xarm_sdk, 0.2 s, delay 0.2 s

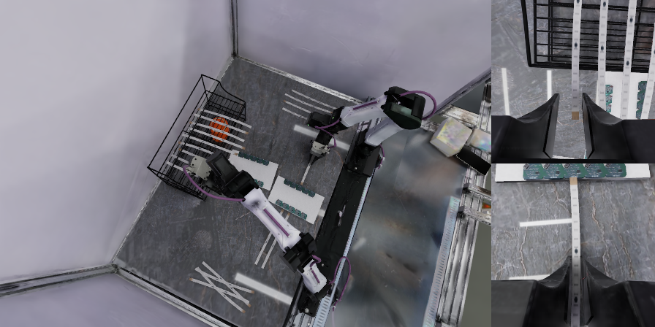R 188 -168 23, 2 85 -53, 100 -4 -1, 8. L 503 127 194, 62 4 -79, 6 -100 0, 27. Camera 305 291 1142, 12 -28 -95, -91 -42 1
right.set_servo_cartesian([187.7, -168.3, 23.1, -178.6, -57.7, 86.6])
right.set_gripper_position(89)
left.set_servo_cartesian([502.7, 126.9, 193.5, -179.8, -38.2, 3.4])
left.set_gripper_position(288)

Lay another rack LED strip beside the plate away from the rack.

right.set_gripper_position(0)
left.set_servo_cartesian([502.0, 124.4, 188.2, -179.5, -37.7, 3.0])
left.set_gripper_position(301)
